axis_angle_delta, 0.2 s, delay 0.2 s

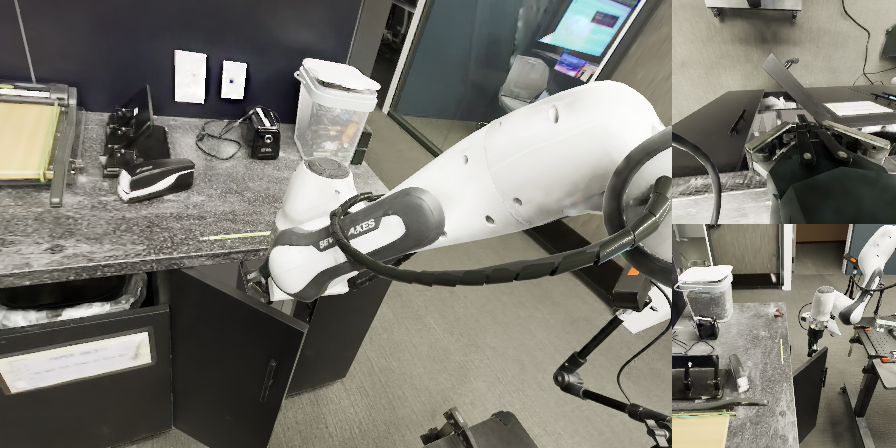R 662 162 -44, 13 8 -99, -5 100 8, 0. Camera 187 360 551, 69 -43 -59, -35 -90 25

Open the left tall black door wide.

position: -5.5 4.1 -0.4; rotation: 0.48 0.82 0.30 1.9; gripper: 0.1
